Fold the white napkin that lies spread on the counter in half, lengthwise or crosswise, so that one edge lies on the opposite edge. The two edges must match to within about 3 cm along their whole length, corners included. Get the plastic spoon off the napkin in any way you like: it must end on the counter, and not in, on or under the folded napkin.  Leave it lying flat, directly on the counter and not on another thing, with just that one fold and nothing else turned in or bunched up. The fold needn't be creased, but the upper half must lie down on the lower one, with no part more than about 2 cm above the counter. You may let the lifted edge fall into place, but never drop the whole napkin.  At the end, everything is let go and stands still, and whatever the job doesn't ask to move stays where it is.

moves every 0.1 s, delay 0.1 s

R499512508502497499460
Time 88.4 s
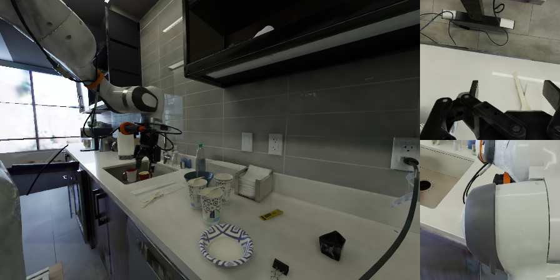C505 R429549397490598481417502555089e396445304

R498524516504493499460
R496541527507488497460
R495554533509485497460
R495558534510483496464
R496558534509483496474
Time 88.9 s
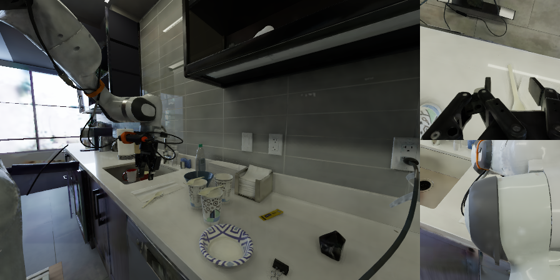C505 R427559405493599488411500546052e398445308

R498551530509485496483
R498545528508486497493
R499536524507488497500
R499530521506489497500
R500518514504493498500
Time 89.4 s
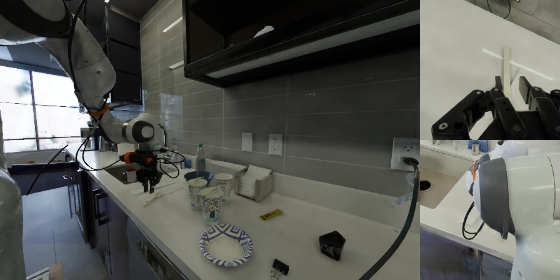C505 R426578416499600498405499530031e404447320

R500509508503495499500
R501502504502497499500
R502499503501498499500
R502498502
R502498502
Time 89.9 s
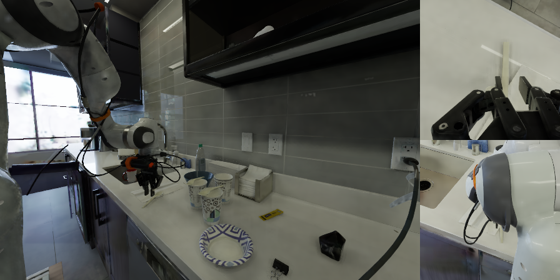C505 R425581418499600499404499527031e406448323

R502498502
R502498502
R501499501
hold
hold
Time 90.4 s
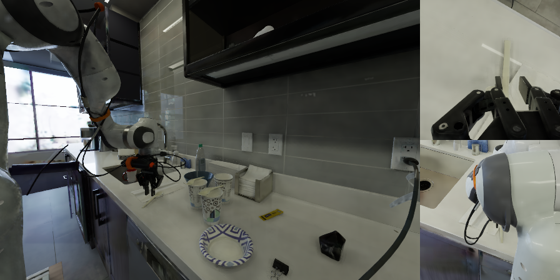C505 R426581418500600500403500526031e406448324

hold
R502506501
R503512501500501500500
R503513500
R503517500
R504518499500503500500
R505516499500503500500
R504516498500504500500
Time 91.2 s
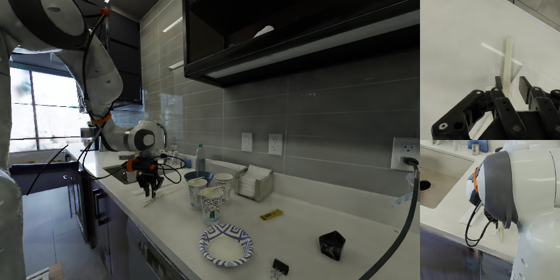C505 R426584419500600500403500525031e408448326

R504515497500503500500
R503514497500503500500
R503513497499503500500
R503513496499503500500
R503510497499503500500
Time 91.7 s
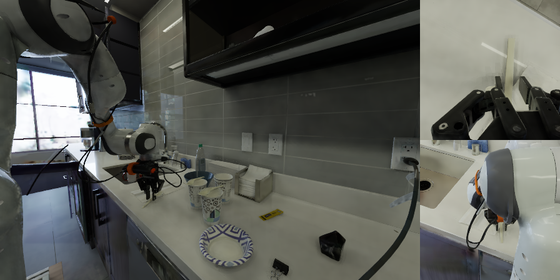C505 R426587419500600500403500525031e409449328

R503508497500503500500
R503506498500503500500
R503505497500503500500
R503505497500503500470
R503505497500503500470
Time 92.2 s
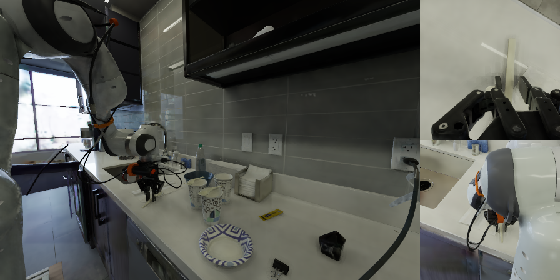C505 R426588419500600500403499525029e409450329

R503505497500503500473
R502504497500502500482
R500503498499501500489
R500503497499500500489
R500503497499500500489
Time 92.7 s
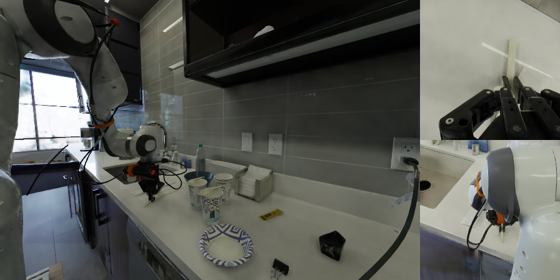C505 R427589419500600501404499528011e410450329

R500503497
R500503497
R500503497
R500503497
R500503497
R500503498
R500503498
R500503498
R499503498
R499503498
R499503498
R499503498
R500493497
R501482496
R511475486
R520469477
R519469478
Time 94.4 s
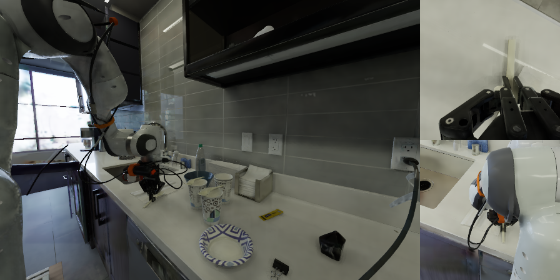C505 R430587417500600499404500529011e409449327

R520475474
R517481473
R513486475
R511492479
R508496484
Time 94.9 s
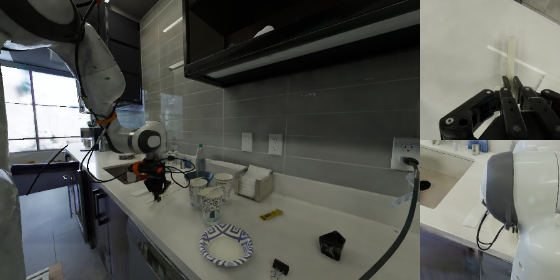C505 R438584410501600499404501529011e408447322

R505498488
R503497493
R501498497503499501490
R500498500503499501490
R499500502503498501490
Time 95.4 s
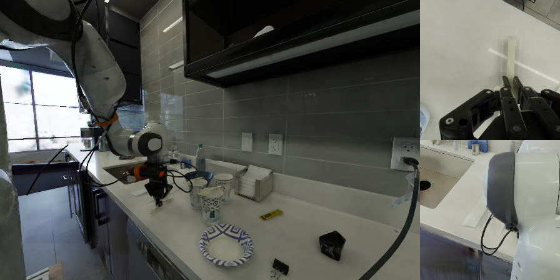C505 R440587405500600498404501529011e408447321

R499501503503498501490
R499501504
R499501504
R500500505
R500498505
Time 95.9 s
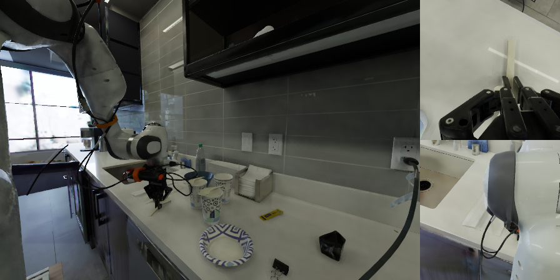C505 R440589404500600499404501529011e409447322

R500498505501499501525
R500498505501499501525
R500498505501499501525
R501497505502499501515
R500497505502499501507
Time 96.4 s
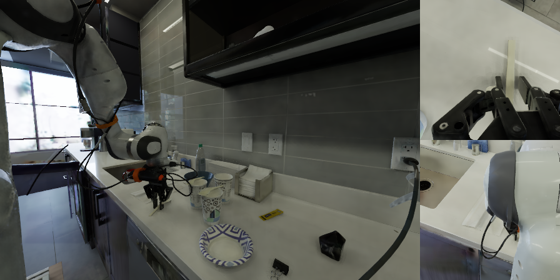C505 R440590404500600499404501529037e409447322

R500496504
R500497503
R500497502
R500497502
R500498501
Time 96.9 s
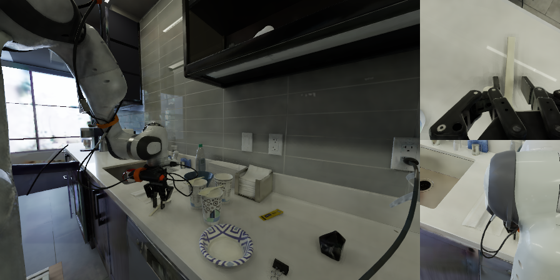C505 R440589406499600500404499528036e409447322

hold
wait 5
R500486500499498500500
R500473502
R501465515499490500500
R501461526499483499500
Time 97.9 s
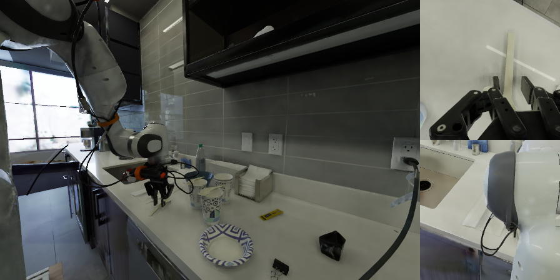C505 R441586407499600501403499526036e408447321

R500473539499478500500
R499486548499476500500
R500500553498475500500
R502510557497474500500
R503515559497474500500
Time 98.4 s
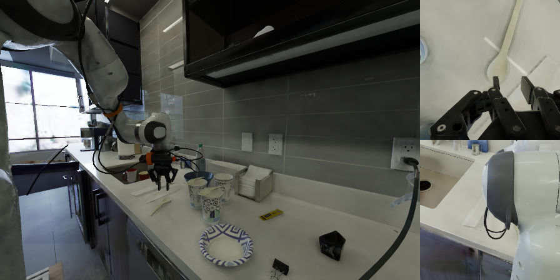C505 R442575421500600503400500499036e409448323

R504517561497474500500
R505516562497474500500
R505515562497474500500
R505513562497474499500
R505513563497474499500
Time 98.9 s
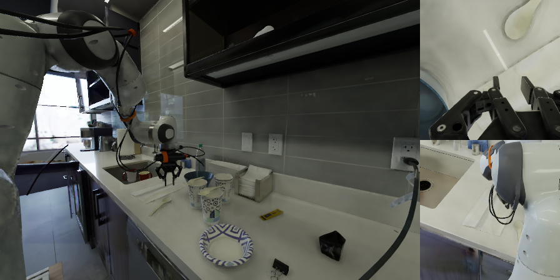C505 R443578443499600503407500464036e418456339

R504513562497474499500
R504514562497474499500
R505514558497476499500
R505514555498478499500
R504513548498482499500
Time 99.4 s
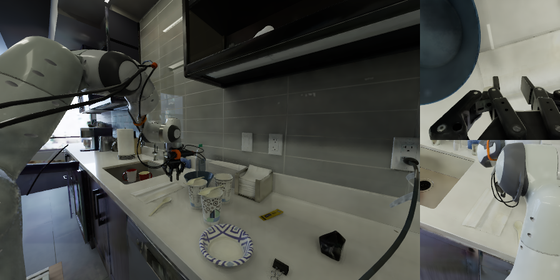C505 R445580463499600502423500437036e424467352

R504512542498484499500
R502511529498490499500
R501509518498494499500
R501508510498497498500
R500506505498498498500
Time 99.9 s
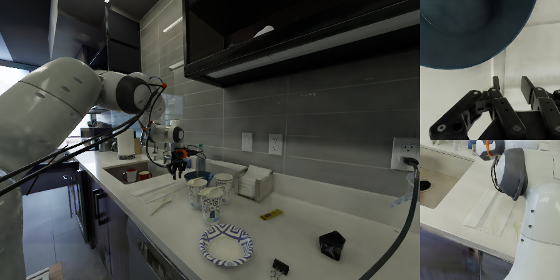C505 R446581473498600502431500428036e427475360

R499505503498499498500
R499505502498499498500
R499506503
R499505502
R500503501
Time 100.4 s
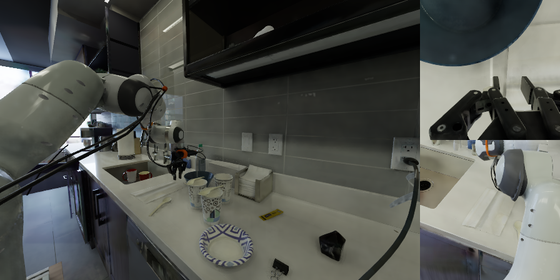C505 R446582473499600500433500426036e427477361

hold
hold
hold
hold
hold
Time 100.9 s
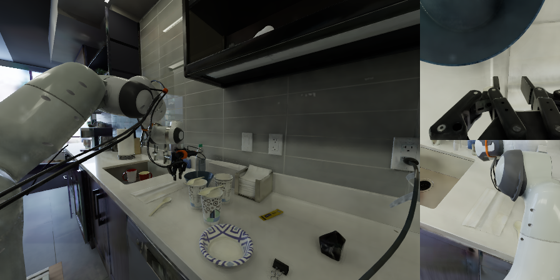C505 R446583474500600500432500427036e427478362

hold
R498505498
R497510498
R497510498
R496513498500501500500
R496513498
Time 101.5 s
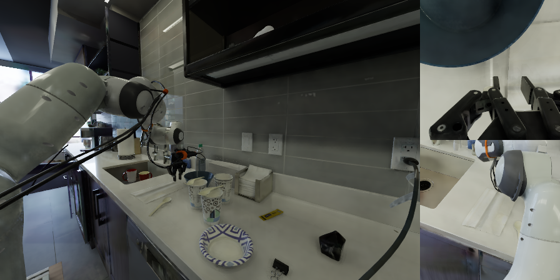C505 R445584473499600499432499427036e427478362

R496511499
R497511500
R498511500
R499511501
R500511501
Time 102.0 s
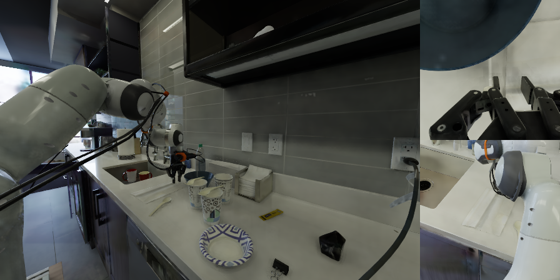C505 R444587473499600498431498428036e427479363

R500510501
R500509501
R500508501
R500506501502500499464
R500505501502500499464
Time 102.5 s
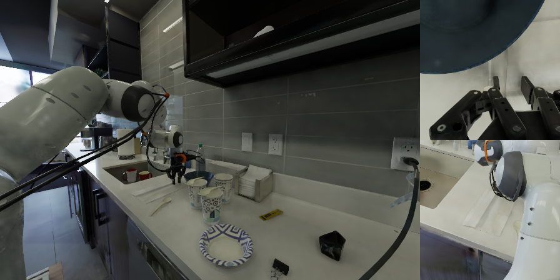C505 R444589473499600498431498428035e428480363

R500504501502500499467
R501504501502500499477
R500505499501500499486
R500505498501500500492
R500505498501500500492
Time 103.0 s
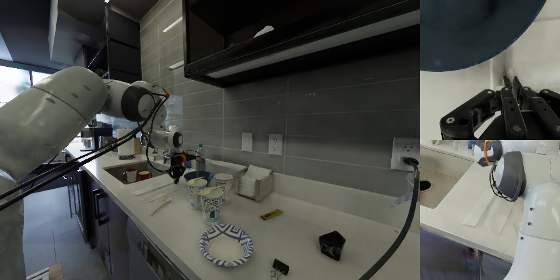C505 R444589474499600499431499428009e427480363

R500504497500500500492
R500505497
R500505497
R500505497
R500504497
R500504497
R500504497
R500504497
R500504497
R500504497
R500504497
R500504497
R500504497
R499487497506500495492
R498470497511500490492
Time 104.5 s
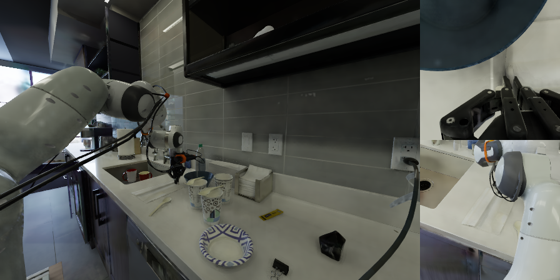C505 R444589474500600500431500428009e427479363

R494454490515500486492
R490441481516500484492
R486434471517500483492
R484434463517501483492
R480440456517501483492
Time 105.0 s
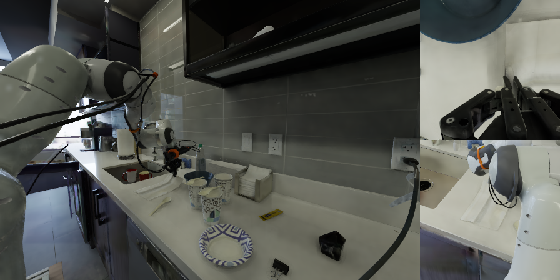C505 R441573475518596523434529431009e419465352

R478446451517501484492
R475457449517501485492
R473465448516501486492
R479475457512501489492
R479482459512502490492
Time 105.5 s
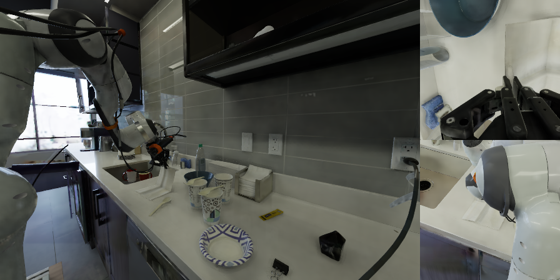C505 R431561463535584541442554439009e409452335

R479486461514502489492
R483488468513502490492
R482493467513501490492
R482496468514502488492
R487495473513502488492
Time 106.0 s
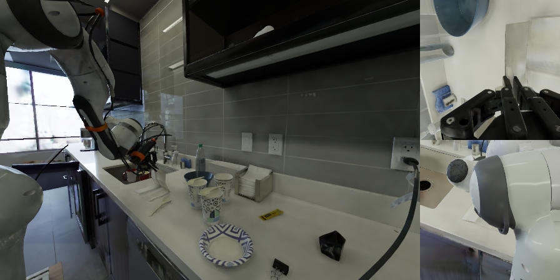C505 R421562449544572554450570448009e403448324

R486499475515503487492
R486501477517503485492
R490499483515503487492
R489503485516502487492
R491504489517502486492
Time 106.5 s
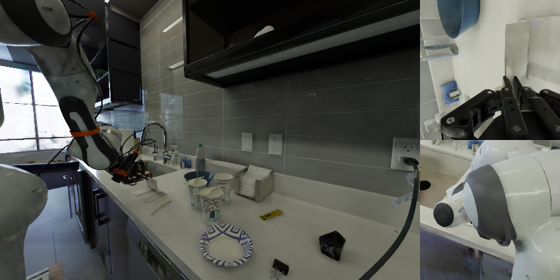C505 R414568439552558562459581458009e400447322

R492504492516501487492
R492507496514501489492
R493507501511501491492
R495505504510501492492
R496503507509501493492
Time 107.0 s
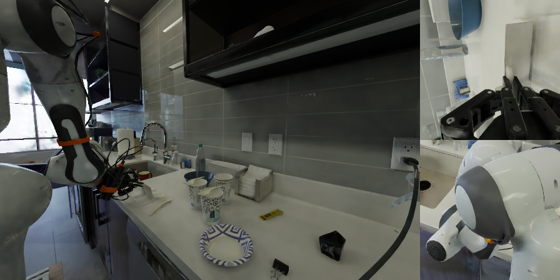C505 R410575431559542569469591471009e397448326

R497500508508500495492
R497498508506500496492
R498500507504501497492
R498502505504501498492
R497504505503501498492
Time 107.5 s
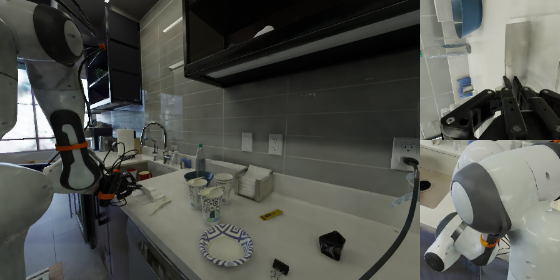C505 R409578431560538570472592474009e396450331

R497501506504501497492
R498496508504500497492
R498492510504500497492
R499489511505500497492
R500488511505500497492
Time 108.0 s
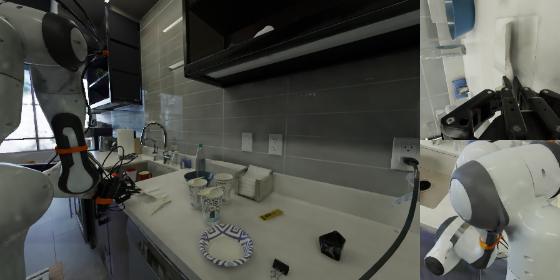C505 R409581429560539570472592473009e396451333

R499488511505500497492
R499491510503501498492
R499495508
R500498506
R501500503
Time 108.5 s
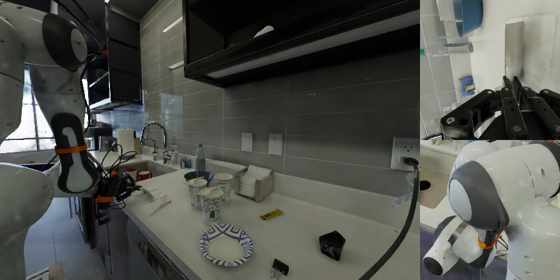C505 R408577432561534572474594478009e396451334

R501502500
R501501499
R502501499
R502500498
R502500499
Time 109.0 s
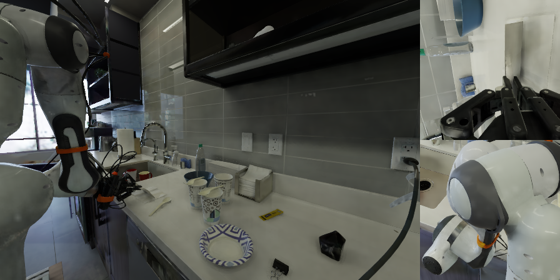C505 R408578432561534571474594478009e396451334

hold
hold
hold
hold
hold
